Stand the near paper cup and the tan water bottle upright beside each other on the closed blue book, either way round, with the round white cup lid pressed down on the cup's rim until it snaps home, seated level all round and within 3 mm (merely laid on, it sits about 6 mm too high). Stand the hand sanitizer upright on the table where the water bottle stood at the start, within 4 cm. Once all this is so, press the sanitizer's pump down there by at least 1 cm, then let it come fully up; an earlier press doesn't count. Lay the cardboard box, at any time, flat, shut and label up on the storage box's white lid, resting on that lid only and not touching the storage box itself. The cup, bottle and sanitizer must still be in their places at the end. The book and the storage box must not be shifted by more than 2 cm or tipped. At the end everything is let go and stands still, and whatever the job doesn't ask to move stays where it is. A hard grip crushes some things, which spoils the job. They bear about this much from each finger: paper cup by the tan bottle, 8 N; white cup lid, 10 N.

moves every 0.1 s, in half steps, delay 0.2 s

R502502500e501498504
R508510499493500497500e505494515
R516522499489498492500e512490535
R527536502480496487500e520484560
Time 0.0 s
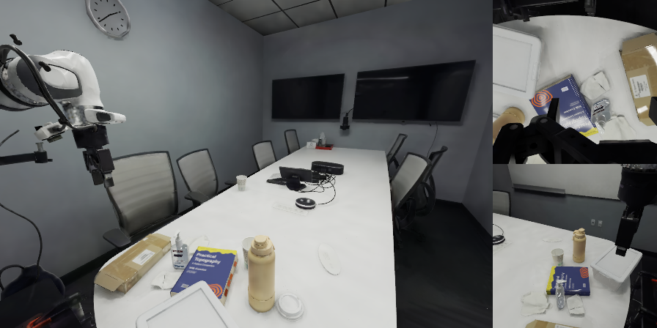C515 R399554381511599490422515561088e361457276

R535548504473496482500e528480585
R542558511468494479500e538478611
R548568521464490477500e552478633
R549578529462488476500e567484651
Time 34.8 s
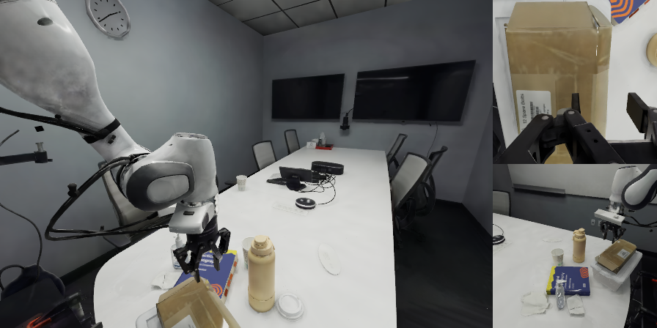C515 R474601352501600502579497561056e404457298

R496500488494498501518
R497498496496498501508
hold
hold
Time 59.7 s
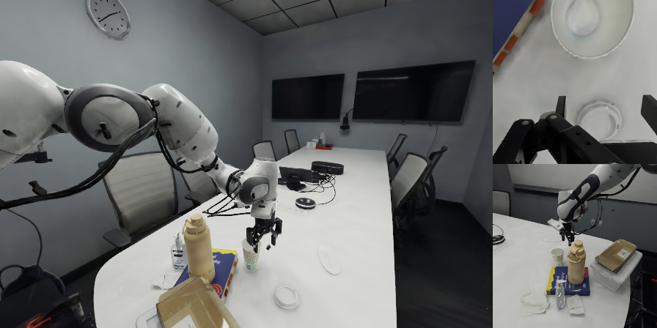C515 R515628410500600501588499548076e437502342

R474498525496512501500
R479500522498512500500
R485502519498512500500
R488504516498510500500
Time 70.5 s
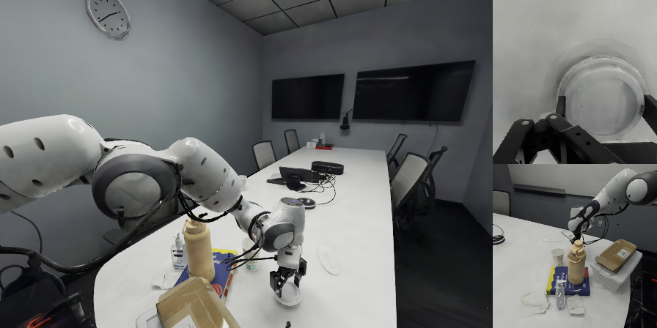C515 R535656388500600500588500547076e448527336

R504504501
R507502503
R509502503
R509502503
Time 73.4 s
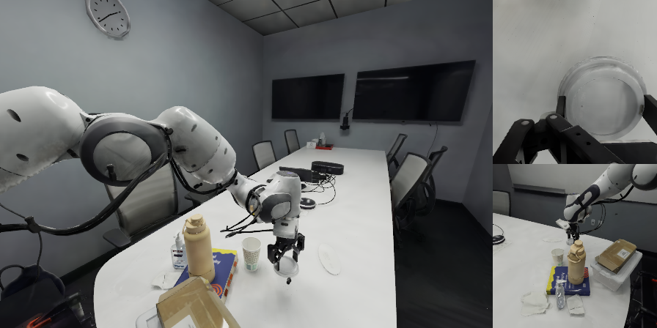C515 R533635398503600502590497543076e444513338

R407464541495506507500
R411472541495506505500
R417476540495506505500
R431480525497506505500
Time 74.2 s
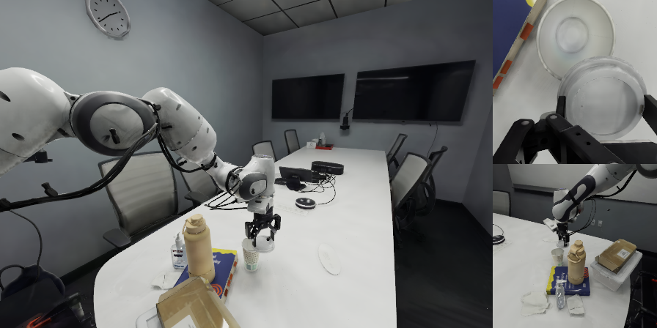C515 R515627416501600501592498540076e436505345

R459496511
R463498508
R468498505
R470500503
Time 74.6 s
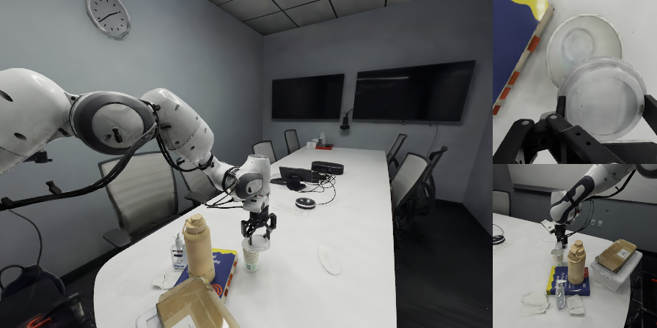C515 R511628419501600501592499539076e435505347

R470500505
R472500502
R476500500
R479500497
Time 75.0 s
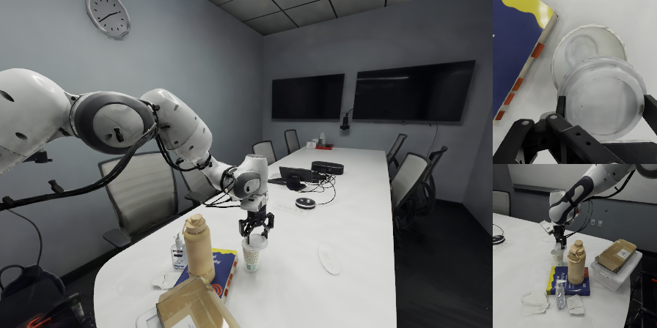C515 R509628420500600501592499538076e434504347

R483500495
R485498494
R485498494
R489496496
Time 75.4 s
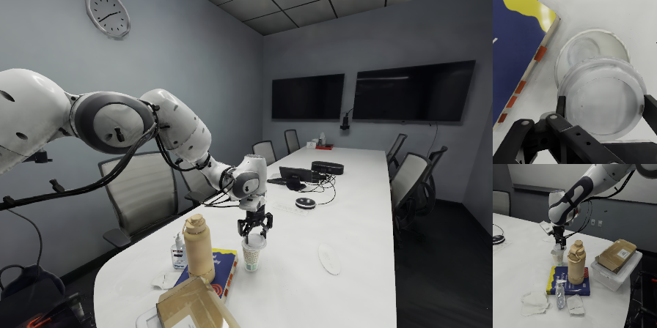C515 R508629421500600501592500538076e434504348

R493492495
R497490496
R501490496
R501494496
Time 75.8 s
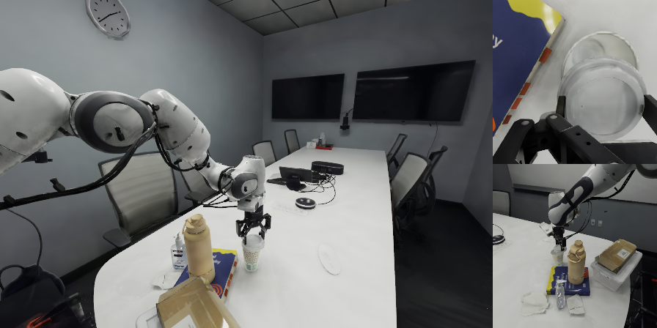C515 R506629421500600500593500538076e433504348

hold
hold
hold
R500502502
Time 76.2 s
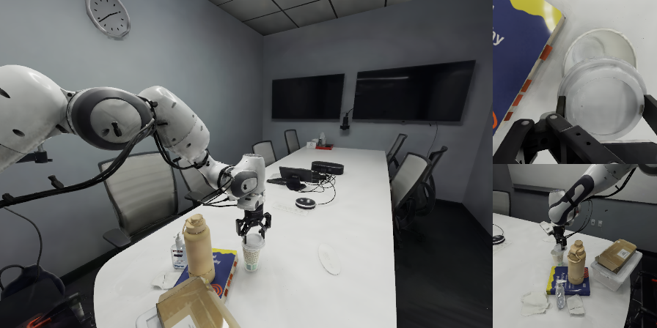C515 R506628420500600500593500538076e433503348

R503502504
R503502504
R503502504
R503502504
R503502504
R502502502
R498504514
R496506523
R493508530
R495510531
R499512529
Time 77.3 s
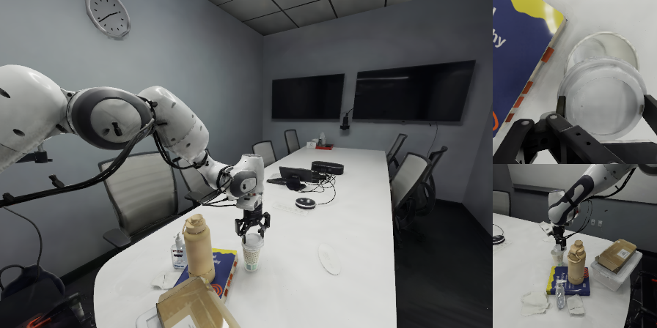C515 R505628422500600500592500538076e432503348

R502512524
R505518517
R508522513
R508524509
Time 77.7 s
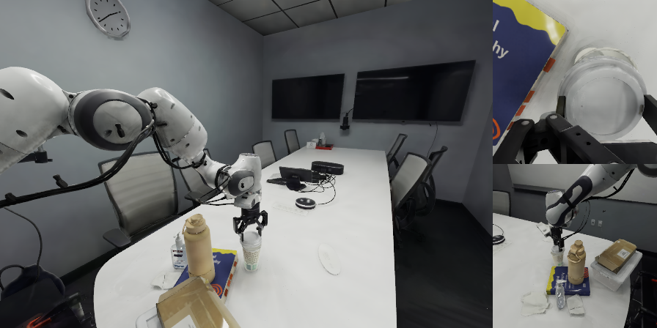C515 R504628424500600500592500539076e432504349

R509520507
R509514509
R509510509
R509508509
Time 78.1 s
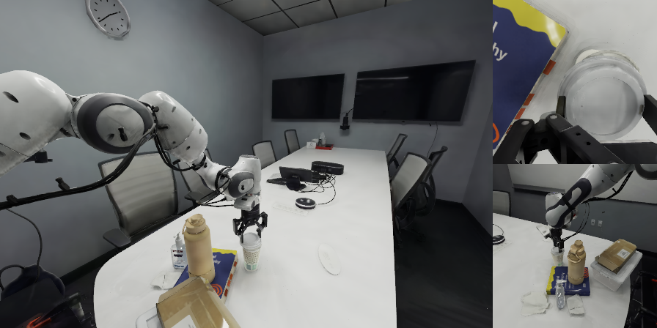C515 R503630425500600500592500539076e432505350

R507508507
R505506503
R500504500
hold
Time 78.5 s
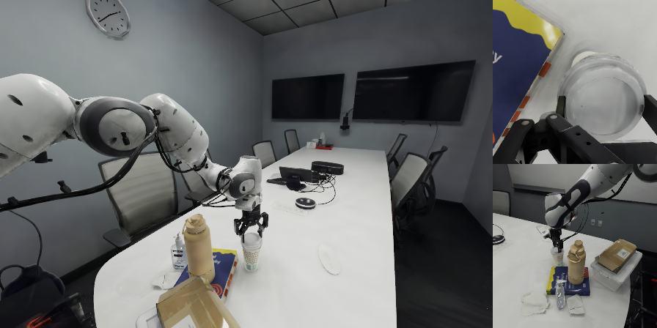C515 R505631426501600500592499538076e432507350

R497498496
R497496496
R498496498
R498498498
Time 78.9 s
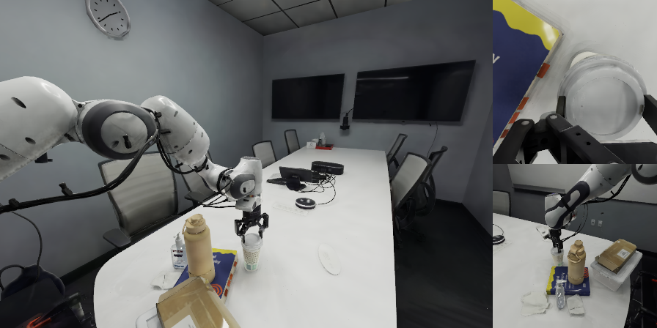C515 R505632426500600500593500538076e433508351

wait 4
R498504498
R495510497
R496514499
R498516498
R498518498
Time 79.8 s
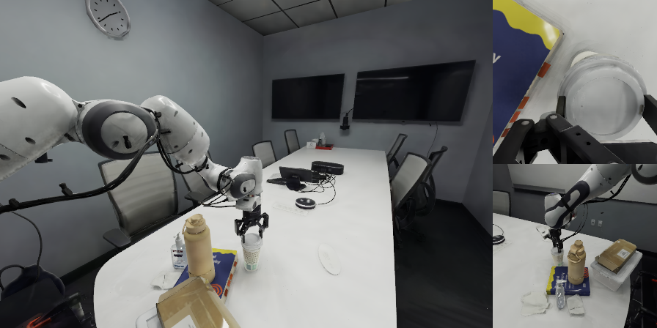C515 R505632426500600500593500538076e433508351

R500516500
R500516502
R500520502
R500518502
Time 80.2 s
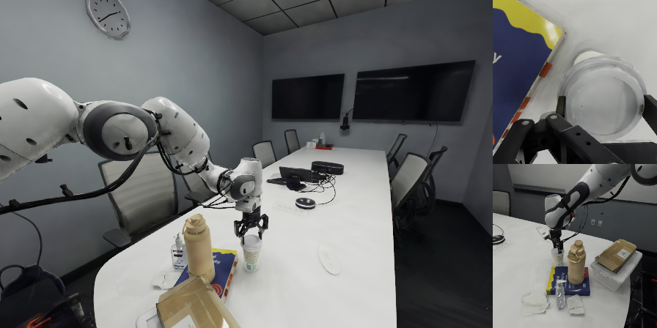C515 R504633425500600499592501538076e433508351

R503516504
R505512505
R503510506
R503510506
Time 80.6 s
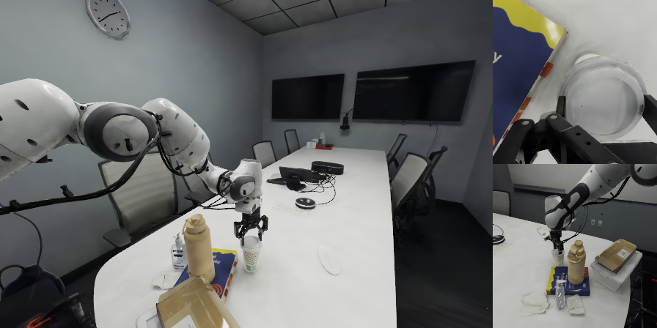C515 R504634425499600499592501538076e433509351

R503510506
R503510506
R503510506
R503510506
R503510504
R503510504
R503510504
R503510504
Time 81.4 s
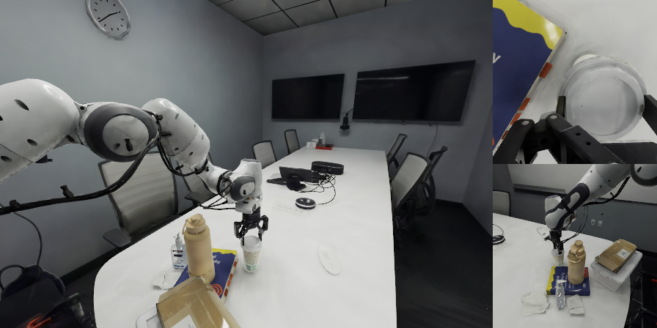C515 R504634425500600499593501538076e433509351

R500500502
R500488500
R500472500
R500454500
R498456498
R497458496
R495464495
R492470491
R491474491
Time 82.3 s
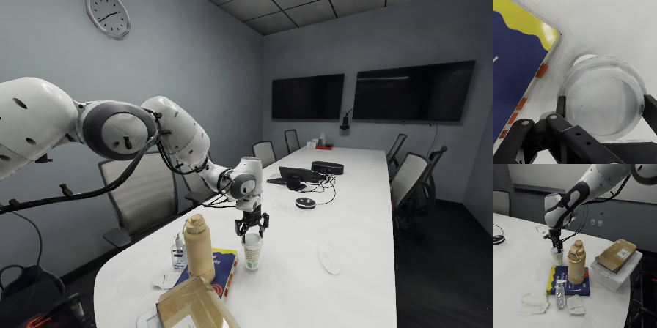C515 R505632426501600500593499538076e433508351

R491474491
R490476489
R488482488
R488488488
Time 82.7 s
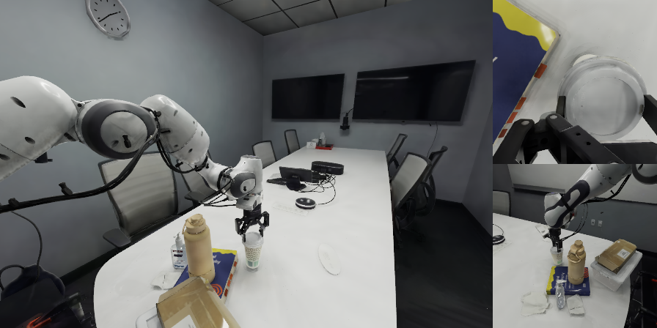C515 R506630427501600501592498538076e432507350

R491496491
R495500495
R500504498
R502504500
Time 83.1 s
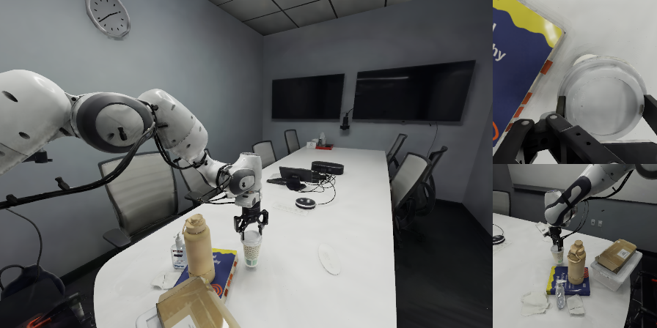C515 R504628425500600500592500538076e432505350

R502502502
R503502504
R503502504
R503502504
R503502504
R503502504
R505502503
R505502503
R498458502500510500500
R490414504500516500500
R462386506500522500500
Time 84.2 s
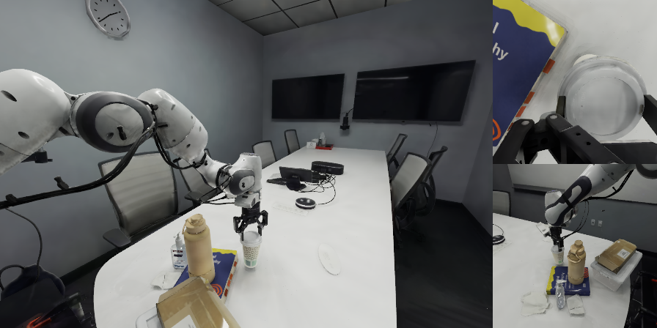C515 R504628425500600500593500538076e431503349

R432372505500524500500
R401406502498524502500
R382444495498522502500
R381476491498520502500
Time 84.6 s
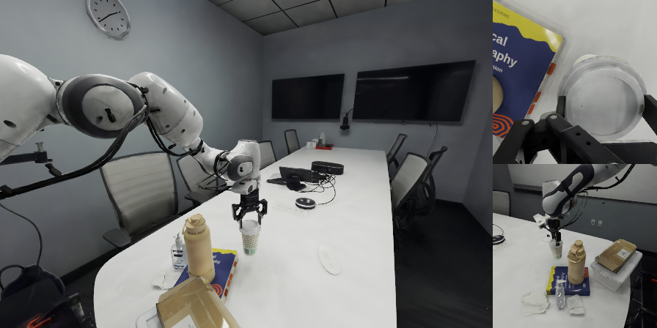C515 R502614428501600501596499528076e428496348

R387504488498520502500
R397518490502520500500
R404524493504520497500
R416526493504518497500
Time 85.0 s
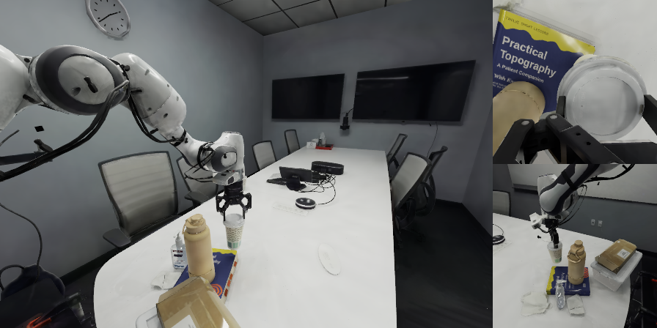C515 R485610429499600498598502519076e421487347

R424526494504518497500
R452514493504514497500
R461512494503512495500
R467510495503512495500
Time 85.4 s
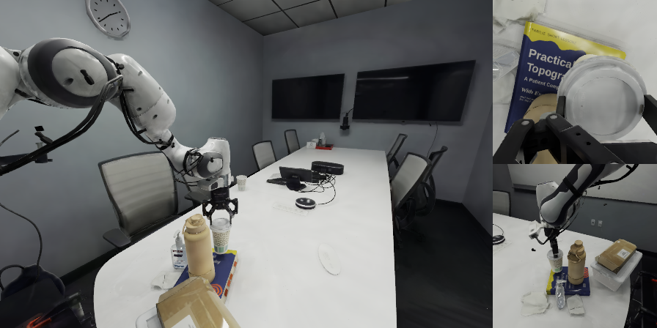C515 R472615429498600498599502512076e417485348

R467510497503512495500
R475506498503508495500
R488508498506506497500
R495510497506504497500
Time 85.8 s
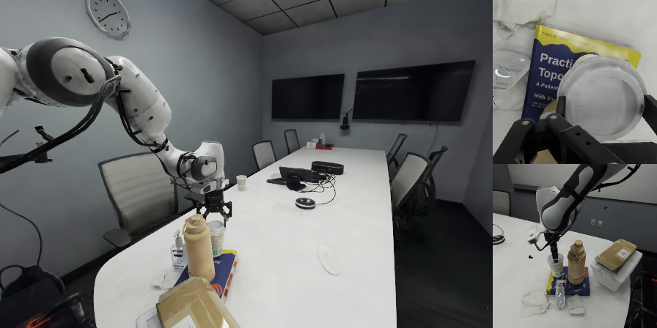C515 R467618429498600498600502507076e415484349

R501512496506504497500
R502516498504504497500
R502518500504504497500
R503522504504504497500
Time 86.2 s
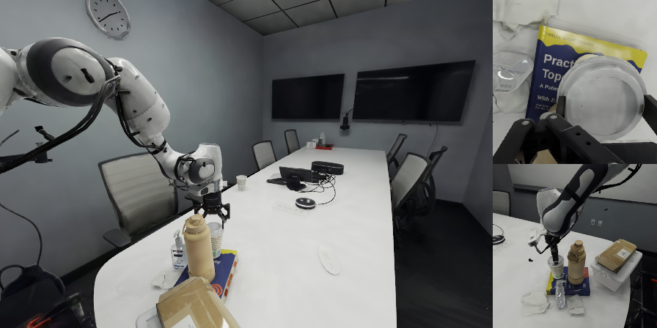C515 R465620428498600498600502506076e414484349

R505522505506502497500
R505520505506502497500
R505514505506502497500
R505510505504502497500
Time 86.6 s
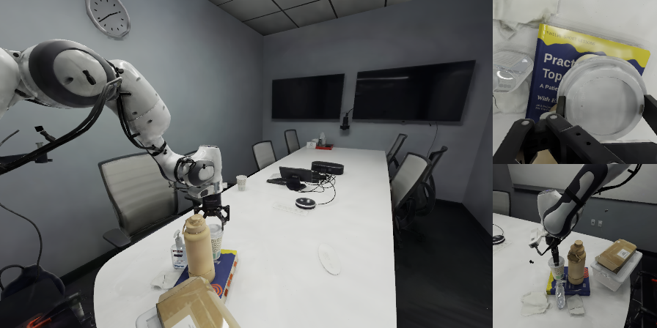C515 R465621428498600498600502506076e415485350

R505506505504502497500
R505506503
R500504502
hold
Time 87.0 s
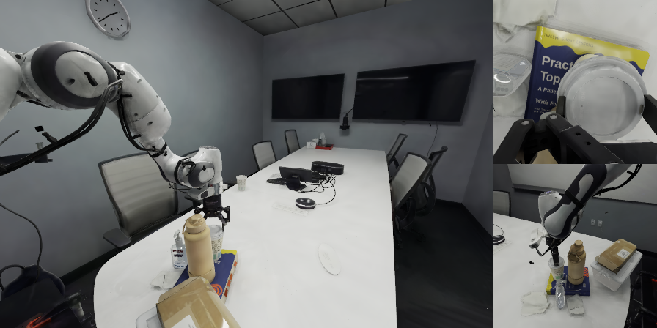C515 R466622428499600499600501505076e415485350

hold
hold
hold
hold
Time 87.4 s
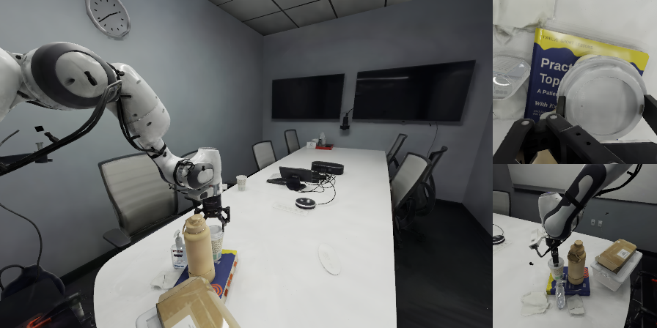C515 R465623429500600500600500505076e414485351

hold
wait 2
R500500500500500500512
R500500500500500500512
R500500500500500500510
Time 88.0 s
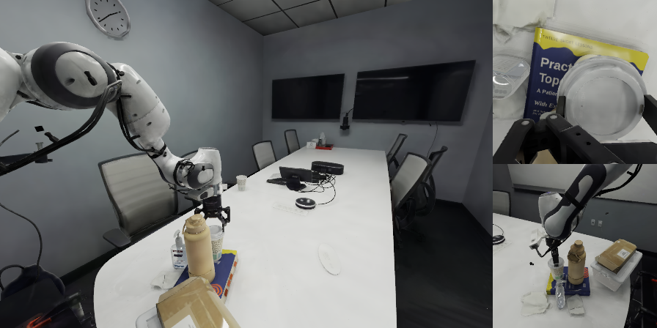C515 R466623429500600499600500505077e414485351

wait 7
R494468511
R487438522
R461432533
R433436535498498500500
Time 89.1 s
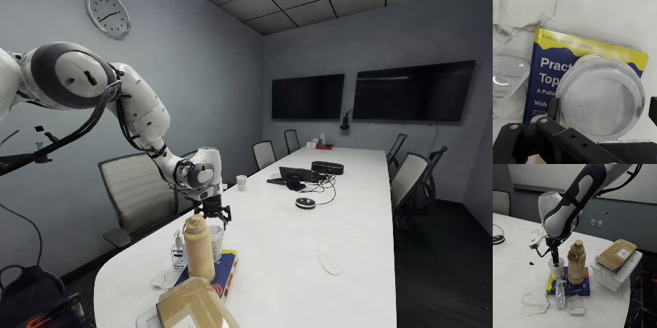C515 R466622429500600500600500505087e414485351

R422452529
R409470513
R404482495494502503500
R412486484
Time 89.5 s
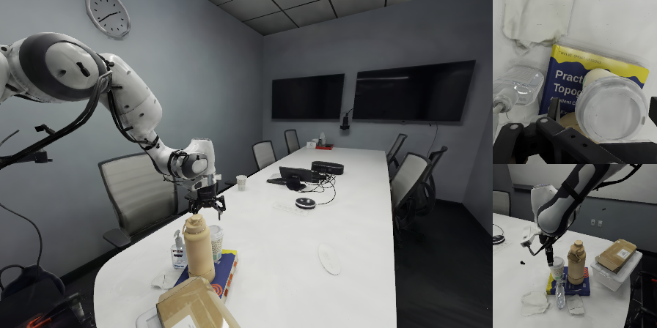C515 R458615436501600502600499508087e409482350

R411486476496502501469
R416486471498502498469e451462484
R420488470500502498473e449462484
R441488475500504498483
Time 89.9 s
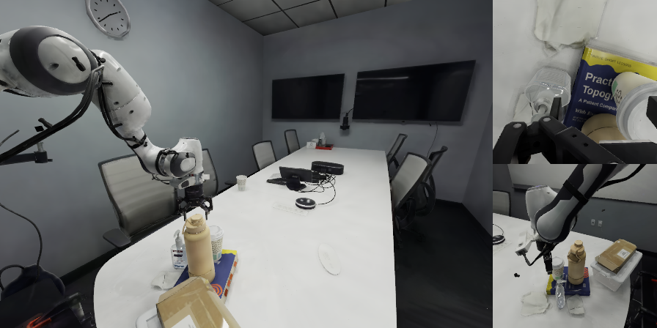C515 R445615436499600500599501510079e405479350

R455492471500504498493
R470494466
R476496465
R479496469
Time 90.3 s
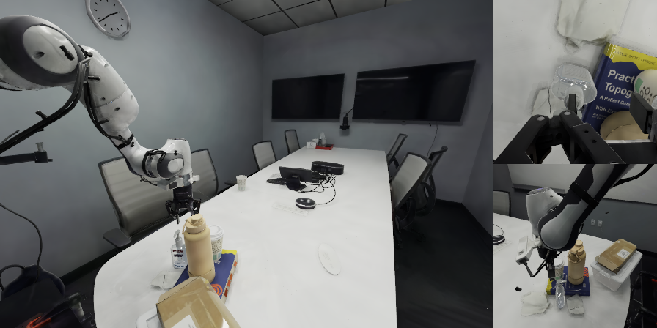C515 R435615433499600500599501512057e399476349

R480494475
R480494479e472484490
R483492481e470484493
R481492483500502498500
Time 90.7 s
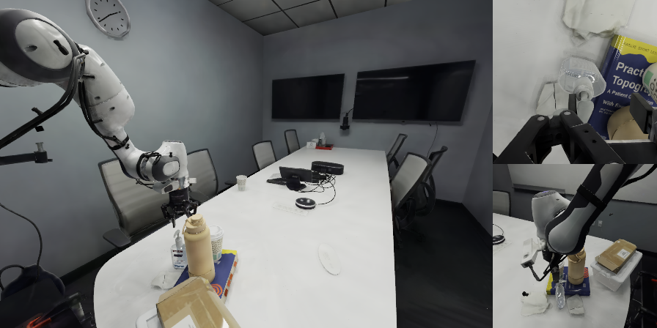C515 R433616429499600499599501511057e398474348

R481492483
R486492486
R492490489
R497488492
